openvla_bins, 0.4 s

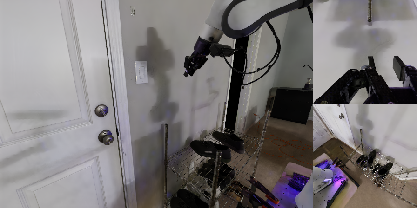R 162 -152 625, -29 67 68, -81 22 -55, 34. Camera 533, -3 -96 -27

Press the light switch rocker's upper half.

95 112 129 136 121 136 75
